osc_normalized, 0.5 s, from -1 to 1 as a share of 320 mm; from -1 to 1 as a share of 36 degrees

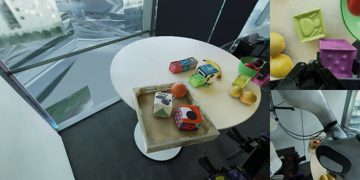R 370 -385 86, 1 1 -100, -22 -98 -1, 50. Camera 323 445 518, 57 -39 -72, -56 -83 0

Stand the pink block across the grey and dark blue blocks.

[0.055, 0.025, 0.089, -0.002, 0.000, 0.172, 0.77]
